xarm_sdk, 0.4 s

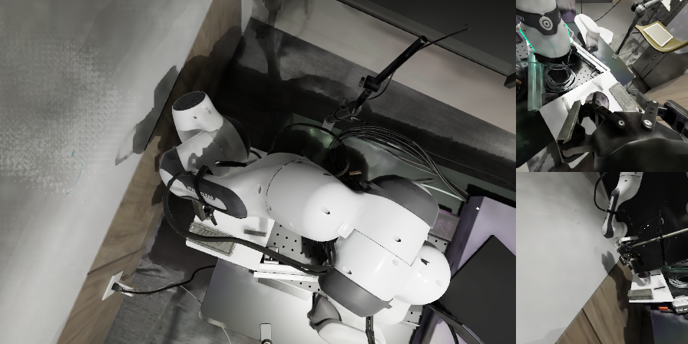R 345 41 189, -44 53 -72, 56 79 24, 88. Camera 305 -14 1545, 1 -4 -100, -93 -37 0
arm.set_servo_cartesian([345.4, 40.8, 188.6, 161.5, -40.7, 156.9])
arm.set_gripper_position(850)

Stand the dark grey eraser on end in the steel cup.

arm.set_servo_cartesian([343.8, 73.2, 188.1, 166.4, -21.4, 165.7])
arm.set_gripper_position(845)
